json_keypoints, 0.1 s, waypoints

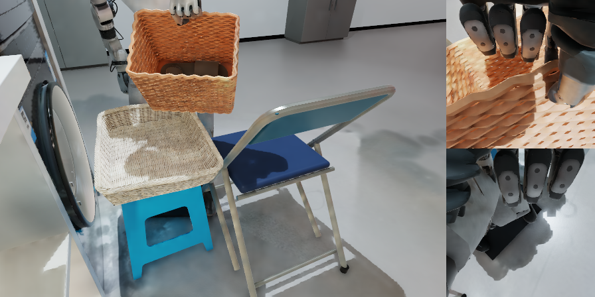R -190 -142 167, -44 74 -51, -42 33 85, 90, tips -35 -58 129, -40 -171 116, -7 -90 78, 6 -95 73, 20 -99 74. L 152 146 507, -64 -12 -76, 76 2 -65, 8, tips -1 85 134, -2 107 134, 3 91 84, 15 95 78, 26 99 74. Camera 894 293 615, -83 -6 -56, -7 100 0
{"right": {"points": [-137.2, -230.5, 228.3, -166.9, -159.8, 120.9, -213.0, -123.5, 213.9], "thumb": [-35.0, -58.1, 128.9], "index": [-39.9, -170.7, 115.6], "middle": [-7.2, -89.9, 78.1], "ring": [5.7, -94.6, 73.4], "little": [20.5, -99.1, 73.8]}, "left": {"points": [228.7, 159.8, 598.0, 162.1, 146.2, 498.1, 141.0, 145.8, 516.2], "thumb": [-0.7, 84.6, 134.3], "index": [-1.8, 106.8, 133.6], "middle": [2.7, 90.9, 84.1], "ring": [14.8, 94.9, 77.8], "little": [26.1, 99.2, 74.4]}}

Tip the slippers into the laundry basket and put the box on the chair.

{"right": {"points": [-137.2, -230.5, 228.3, -166.9, -159.8, 120.9, -213.0, -123.4, 213.9]}, "left": {"points": [228.2, 171.8, 605.7, 158.5, 149.8, 509.9, 143.9, 147.2, 523.3], "thumb": [-1.0, 83.7, 134.7], "index": [-1.8, 107.3, 133.9]}}
